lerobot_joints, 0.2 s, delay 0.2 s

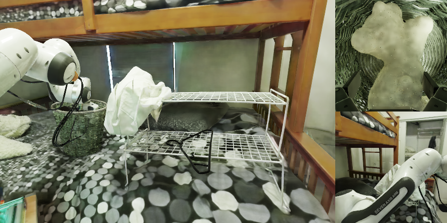R joints 41 58 27 -76 -16 127 51, 333 651 88, -18 6 -98, 26 -96 -11, 89. Camera 213 -501 538, 51 81 -29, 84 -54 -4
{"j1.pos": 40.7, "j2.pos": 57.6, "j3.pos": 26.5, "j4.pos": -75.5, "j5.pos": -16.4, "j6.pos": 127.3, "j7.pos": 50.6, "grip.pos": 100}

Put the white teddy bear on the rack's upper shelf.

{"j1.pos": 41.2, "j2.pos": 58.2, "j3.pos": 26.0, "j4.pos": -75.4, "j5.pos": -16.6, "j6.pos": 129.2, "j7.pos": 51.2, "grip.pos": 99}
